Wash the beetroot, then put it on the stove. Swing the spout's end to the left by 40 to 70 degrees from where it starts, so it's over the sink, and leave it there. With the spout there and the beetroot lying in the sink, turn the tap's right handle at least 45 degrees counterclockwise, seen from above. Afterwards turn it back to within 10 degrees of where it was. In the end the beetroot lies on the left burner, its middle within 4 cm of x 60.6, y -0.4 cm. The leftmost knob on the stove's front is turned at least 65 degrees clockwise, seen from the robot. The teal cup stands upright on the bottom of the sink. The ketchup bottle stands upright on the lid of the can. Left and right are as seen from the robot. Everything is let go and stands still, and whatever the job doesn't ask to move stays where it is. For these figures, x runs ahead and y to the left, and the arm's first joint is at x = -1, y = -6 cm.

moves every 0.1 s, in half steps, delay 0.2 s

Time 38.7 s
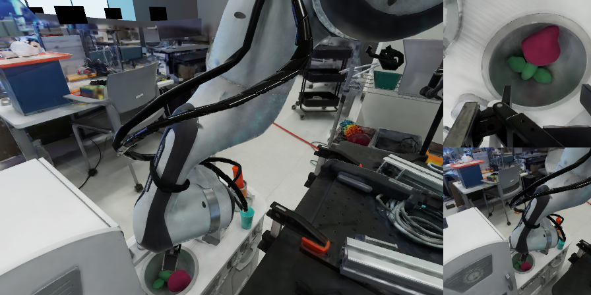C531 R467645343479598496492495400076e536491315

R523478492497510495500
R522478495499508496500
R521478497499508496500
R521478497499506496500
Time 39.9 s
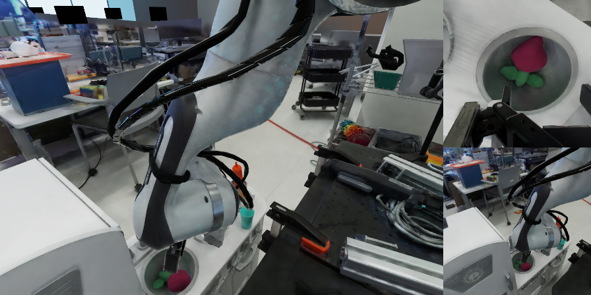C531 R470642340481598495486492401076e536486315

R493504504
R493504502
R493504502
R493504502
R493504502
R496504501
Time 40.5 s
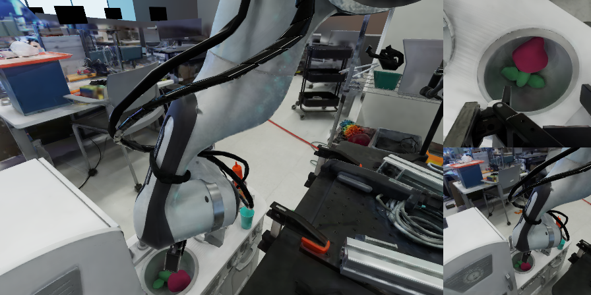C531 R470642341481598495486492401076e536486315

R498506501
R500506500
R500506500
R500506500
R499504502
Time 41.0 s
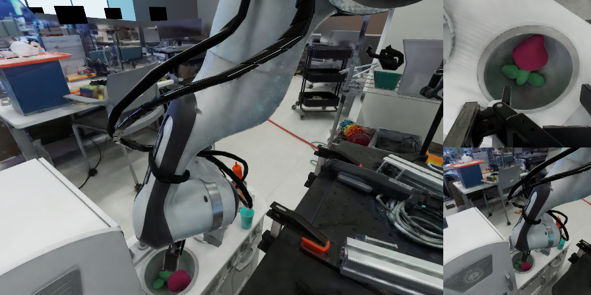C531 R470642341481598495486492401076e535486314

hold
hold
hold
hold
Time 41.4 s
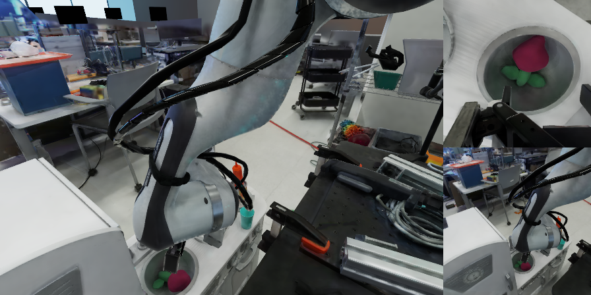C531 R470643341481598495486493401076e535487314

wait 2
R496520499
R492540500501500498500
R489560501
R487574501499500496500
R490574497
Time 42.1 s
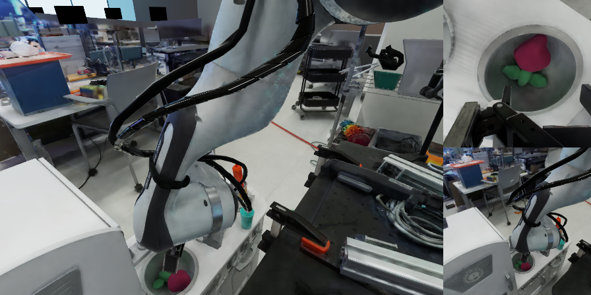C531 R469645342480598497486494401076e536491313

R490570499
R490564499
R492558500
R492556500
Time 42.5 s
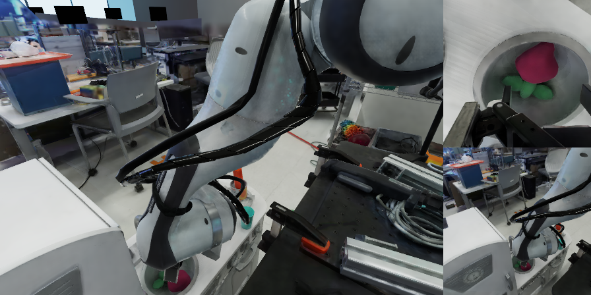C531 R469655341481598497485494401076e537501311

R494556500
R496554499
R501552498
R501546498
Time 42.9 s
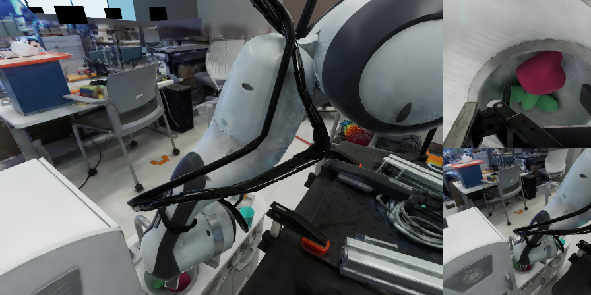C531 R468662342481598497485494401076e538508310

R501538496
R501526498
R499516498
R498508499
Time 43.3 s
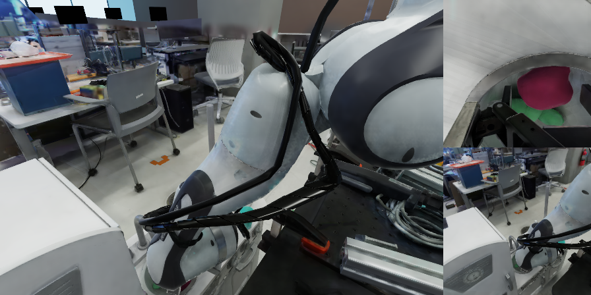C531 R469668341481598497485494401076e541515309

R498504499495498497500
R501502498495498497500
R502502499495498497500
R504504501
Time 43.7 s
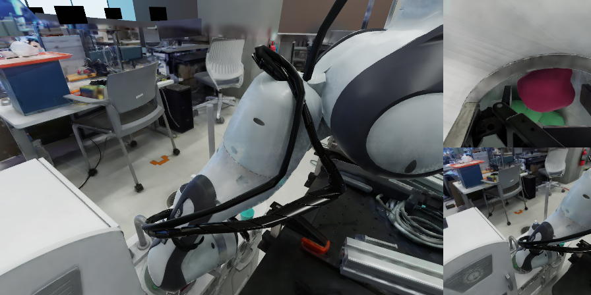C531 R468669341481598497486494401076e542517309

R503504503
R503502503
R503502503
hold
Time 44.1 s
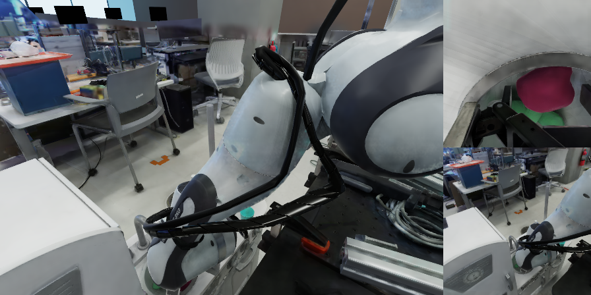C531 R469669341482598495487493401076e542517310

hold
R497498495
R497498495
R497498495
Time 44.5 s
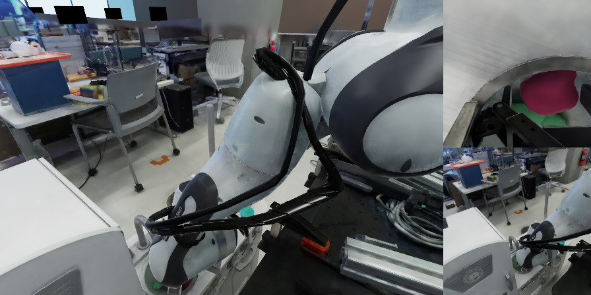C531 R469669342482598495486493401076e542518310

hold
hold
R499498502500500500460
R499498502500500500460
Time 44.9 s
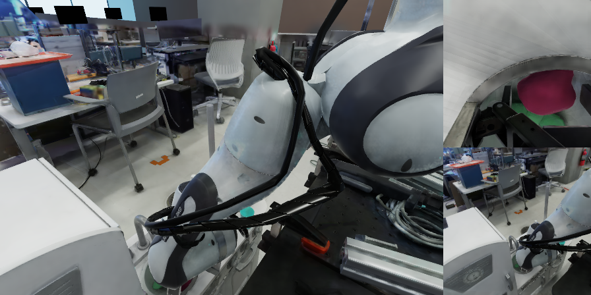C531 R469669341482598495486492401076e542518310

R499498502500500500460
R499498502500500500460
R500498500500500500460
R503500497500500500460
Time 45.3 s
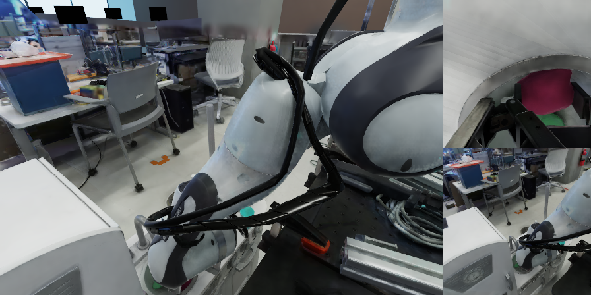C531 R469669342482598495486492401052e542518310

R503500497500500500460
R502500499500500500460
hold
hold
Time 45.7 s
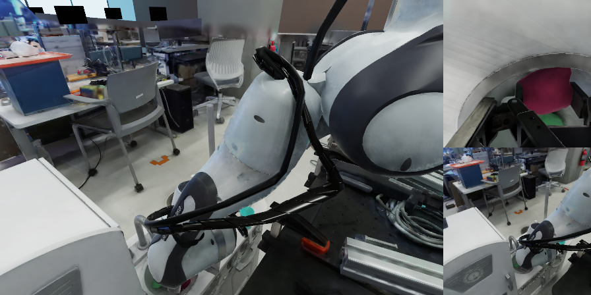C531 R468669341482598495486492401052e542518310

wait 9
R495494503
R488486505501500502490
R488488505
R488488505
R489488503
R487488501
R487488501
R490490499
R494492500
